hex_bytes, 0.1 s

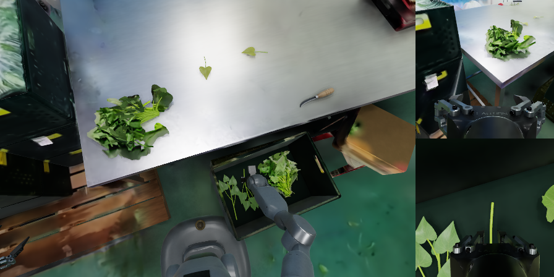R 279 1390 129, -1 98 18, 100 0 7, 27. L -610 738 -103, 26 61 75, 94 3 -34, 101. Camera 899, 2 96 28, 100 -2 0

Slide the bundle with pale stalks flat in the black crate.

8157FA7E6800800800BF0800800800800800800000
